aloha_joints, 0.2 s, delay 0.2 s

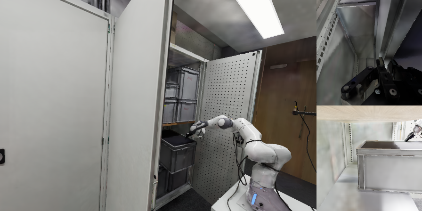R joints -31 60 18 -70 1 167 -25, 853 -279 329, 65 -5 -76, 6 100 0, 16. Camera -156 972 854, 81 -58 -8, -57 -82 9
[-0.545, 1.050, 0.316, -1.227, 0.017, 2.916, -0.432, 0.18]

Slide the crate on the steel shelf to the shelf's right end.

[-0.601, 1.115, 0.359, -1.127, 0.019, 2.887, -0.495, 0.00]
